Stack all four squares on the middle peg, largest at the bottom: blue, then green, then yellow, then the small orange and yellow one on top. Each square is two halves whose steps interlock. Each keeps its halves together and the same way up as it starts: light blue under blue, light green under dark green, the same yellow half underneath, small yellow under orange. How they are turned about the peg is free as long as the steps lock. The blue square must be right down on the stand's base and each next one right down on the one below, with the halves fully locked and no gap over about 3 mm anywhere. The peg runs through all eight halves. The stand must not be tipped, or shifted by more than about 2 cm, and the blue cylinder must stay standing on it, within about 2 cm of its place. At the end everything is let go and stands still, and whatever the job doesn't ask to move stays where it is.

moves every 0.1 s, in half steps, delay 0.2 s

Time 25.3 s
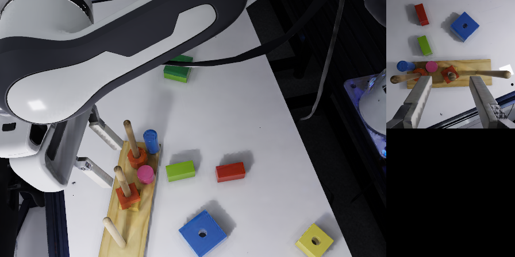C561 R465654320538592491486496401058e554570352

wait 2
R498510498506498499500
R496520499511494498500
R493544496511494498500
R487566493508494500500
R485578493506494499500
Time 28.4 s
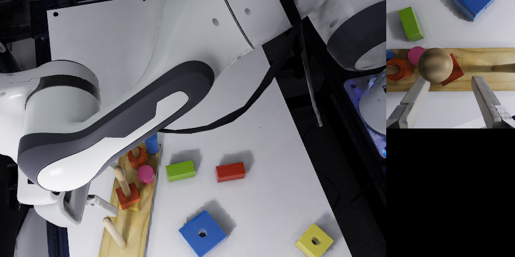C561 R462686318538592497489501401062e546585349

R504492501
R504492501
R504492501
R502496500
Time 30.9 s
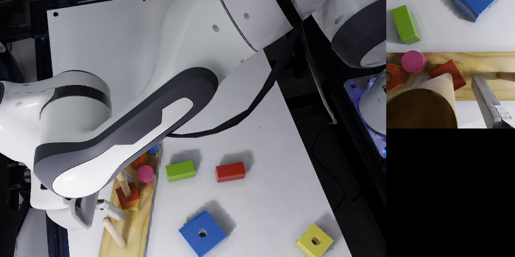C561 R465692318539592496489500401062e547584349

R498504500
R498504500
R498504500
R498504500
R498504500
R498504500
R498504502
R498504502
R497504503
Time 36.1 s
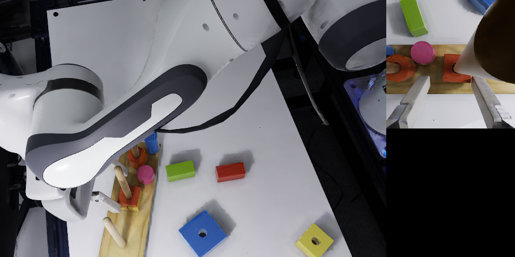C561 R462693322539592496489500401062e545587350

R501502496
R502502490
R505504487
R510504484
R509506486
R513506487
R515508489
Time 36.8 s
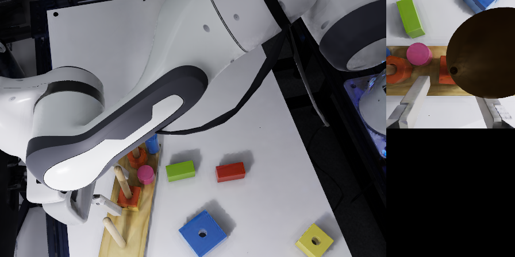C561 R463693320540592495490499401062e545587350

R514506491
R512506494
R511506498
R508504500
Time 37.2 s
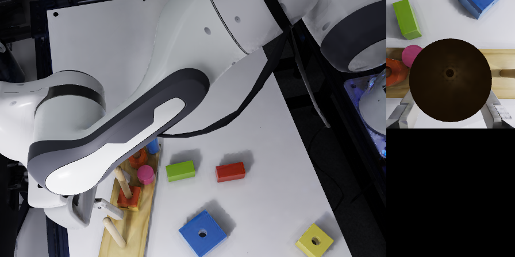C561 R464693318540591495491499400062e545587350

R508504500
R508504500
R508504500
R508500502
R505494503
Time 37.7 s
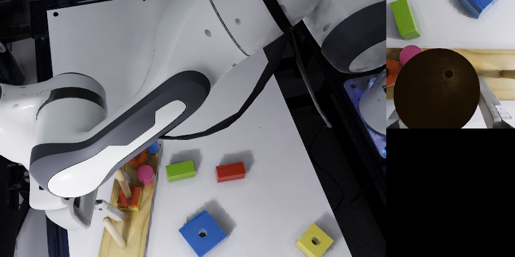C561 R464694318540592496490499400062e545587349

R503488505
R501488504
R501492504
hold
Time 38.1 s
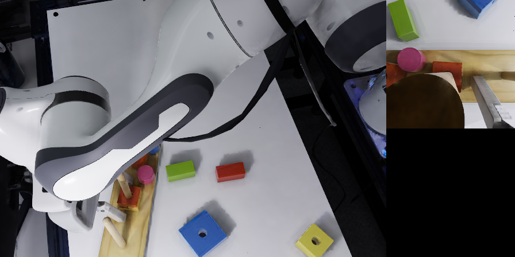C561 R465695318539592496489500401062e545586349

hold
R500506498
R498504498
R497504497
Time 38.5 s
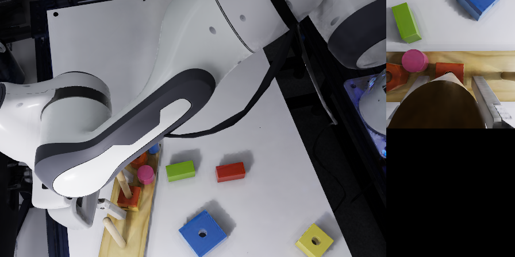C561 R465693319539592496489501401062e546585349

R496502499
R496502499
R496502499
R496502499
R496502499
R496502499
R496502499
R496502499
R496502499
R498506500500502500490
R498510500500502500490
R500514500500504500494
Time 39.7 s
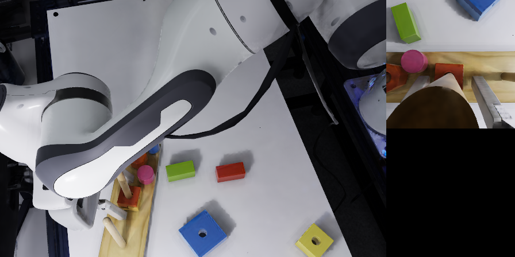C561 R465694318539592496489501401060e546585349

R502516500
R502516500
R504514499
R504510499
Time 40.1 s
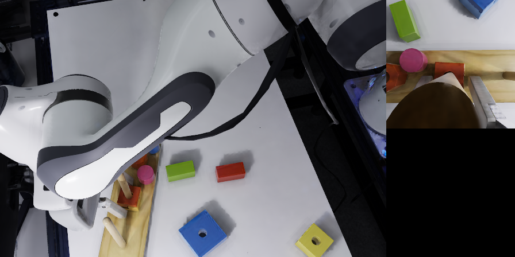C561 R465695319539592496489501401053e546585349

R504506499
R504502499
R505502497
R505502497
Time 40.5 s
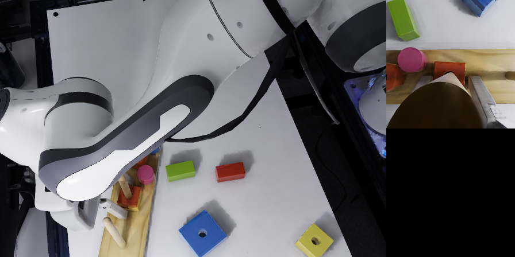C561 R465696319539592497488501401053e546586349

R505502497
R505500497
R503500497
R503498497
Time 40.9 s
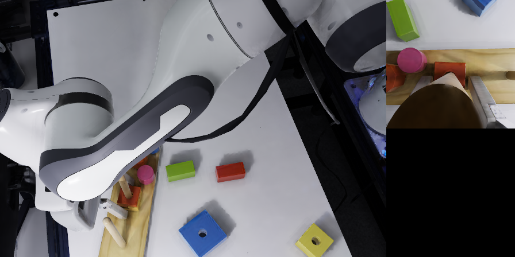C561 R465697319539592497488501401053e546586349

R503498497
R503496497
R503496497
R501496496
R500496498
R500496498
hold
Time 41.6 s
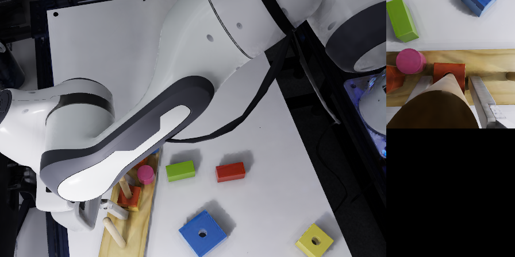C561 R465697319539592496487501401053e546586349

hold
hold
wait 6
R502500502500500500460
R502500502500500500460
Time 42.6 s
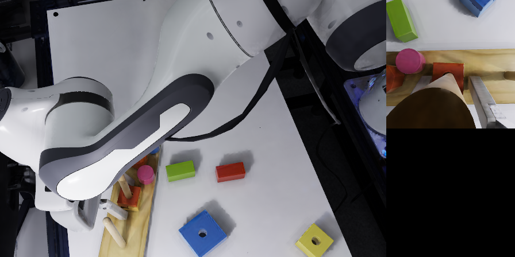C561 R465697318539592496487501401053e546586349

R502500502500500500460
R502500500500500500460
R502500500500500500460
hold
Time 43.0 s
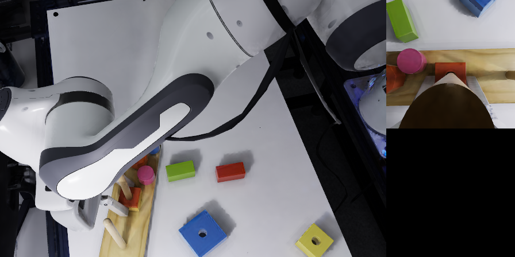C561 R465697318539592496487501401040e546585349

hold
R502490500
R502480500
R502452500
R502428500
R503394503
R505372505
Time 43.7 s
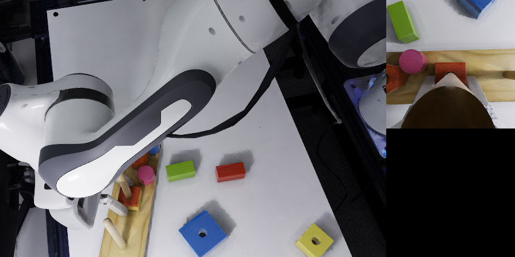C561 R465694318538592495487500401040e547583349

R505358507
R503354507
R500358508
R498362510
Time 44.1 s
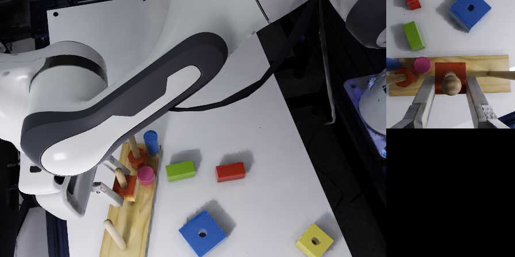C561 R466676318538592493486498401040e550576351

R496382516506498499490
R495400521506498499490
R501434549506500499490
R508460576508500500490
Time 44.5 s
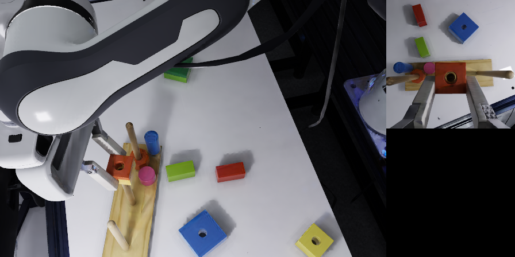C561 R467655318538592492486497401040e554570354

R507482569508500500490
R519498580507500497490
R525506588506500499490
R529510599
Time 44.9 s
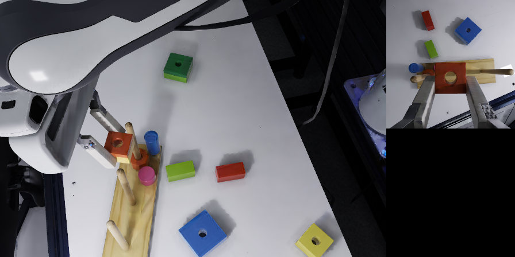C561 R467648325538592491483498401040e556566357

R521508581
R522512583503498503490
R524518585
R525526596505498503490
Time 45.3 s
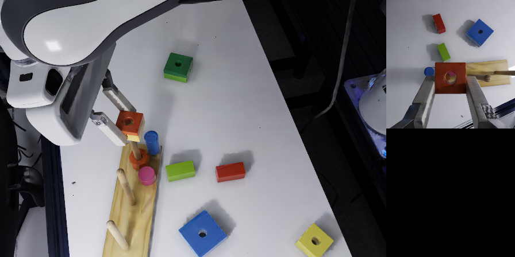C561 R471649335539591491480498402040e559561361

R519520578506496501490
R518532574506498501490
R513544571505498503490
R514560575505498503490
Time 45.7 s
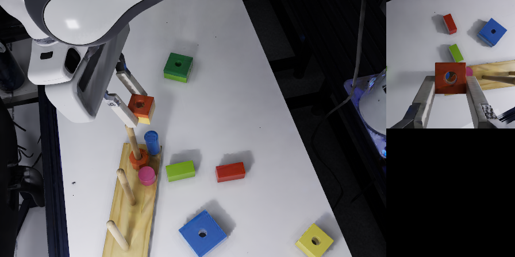C561 R475653346540591489478498403040e562558364

R511548562505496503490
R511554560503496503490
R508558557503496503490
R507568561503496503490
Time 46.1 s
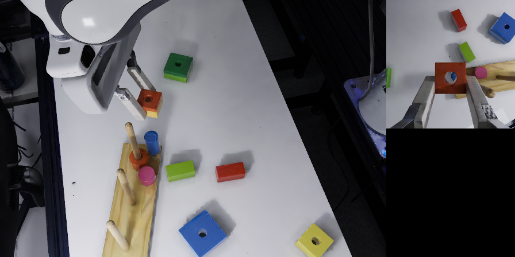C561 R477661354539591489475499403040e563557366

R505552550503496503490
R503560550503496503490
R499568549503498503490
R498582553
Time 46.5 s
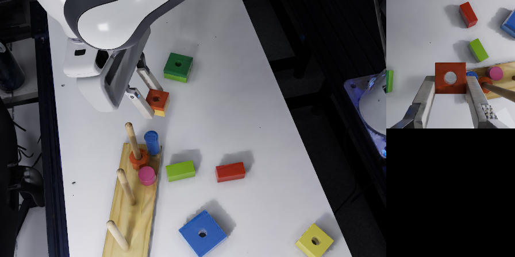C561 R480670360539591488473499404040e563557368

R494568544
R492576543504498501490
R489580541
R489582541502498500490
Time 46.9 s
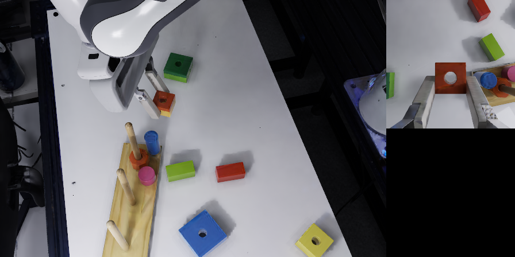C561 R482679365538592488471499404040e561558369

R488568534
R487562530
R483554523500496502490
R482550516
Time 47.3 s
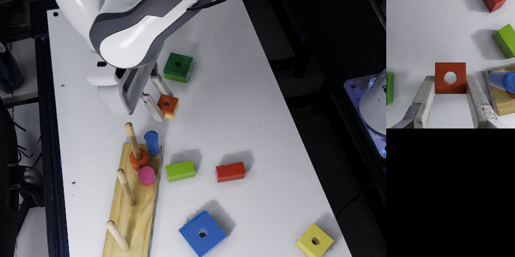C561 R484689369538592488469501405040e558560370

R482546514
R483538511
R484534509
R482530508
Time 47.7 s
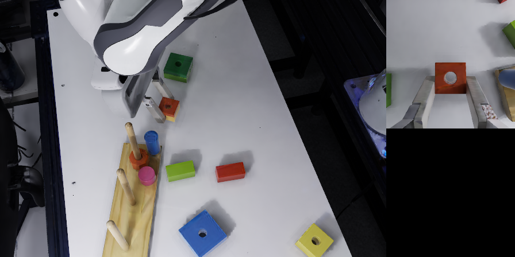C561 R484695371538592489469501405040e556563370

R482530506
R482528506
R483530504
R481530504
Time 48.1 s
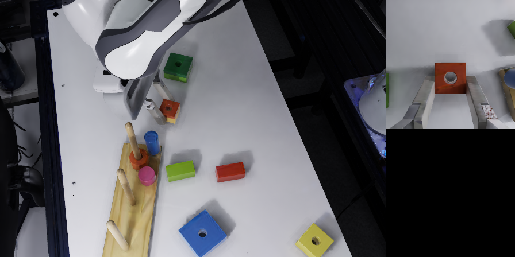C561 R484697372538592489469502405040e555564370

R481526504
R481520504
R480516506
R480514506
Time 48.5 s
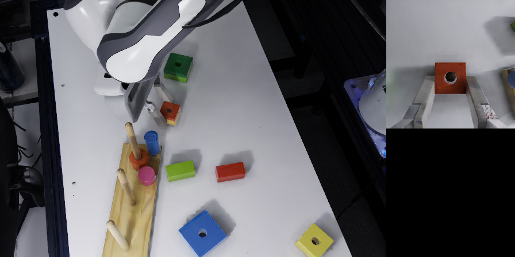C561 R484700371538592489469502405040e554565370

R480512506
R480512506
R481512504
R483510502
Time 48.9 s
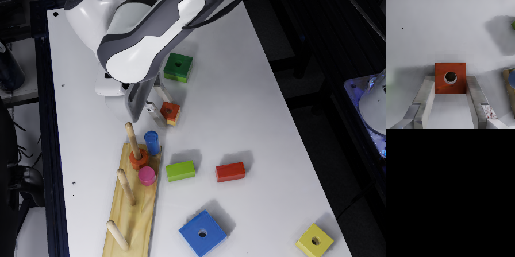C561 R484700372538592489470501405040e554565370

R485506501
R490504500
R496500499
hold
